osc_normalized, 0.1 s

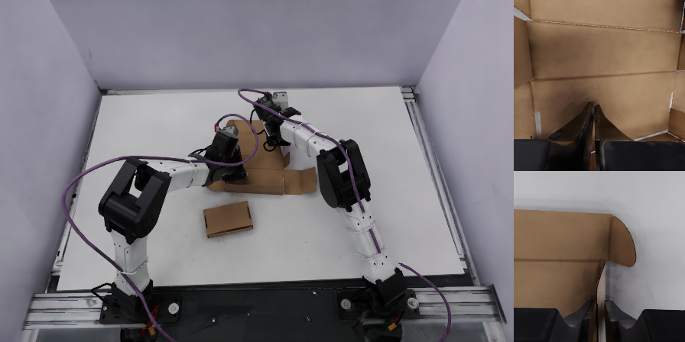R 516 -81 21, 57 -15 -81, -7 -99 14, 9. L 397 42 20, 56 -35 -75, -4 -92 39, 0. Camera -176 -4 969, 52 0 -85, -2 -100 -1

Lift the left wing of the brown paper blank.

[-0.001, 0.006, -0.002, 0.006, -0.001, 0.002, 1.00, 0.000, 0.000, 0.000, 0.000, 0.000, 0.000, 1.00]
